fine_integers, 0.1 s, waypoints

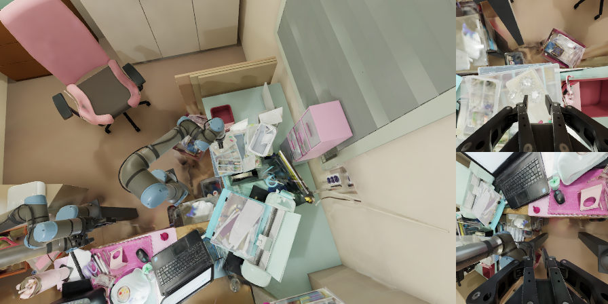R 165 23 347, 9 41 -91, -8 -90 -42, 22. L -74 732 162, 0 0 -100, -97 23 0, 41. Camera 366 594 1547, -25 11 -96, 39 92 1
16499,2274,34705,-27072,1329,-1060,2247,-7386,73218,16209,19544,-24588,-55,4114

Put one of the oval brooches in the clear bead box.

16452,2293,34636,-27048,1344,-1056,2216,-7386,73218,14809,19447,-24636,14,4087
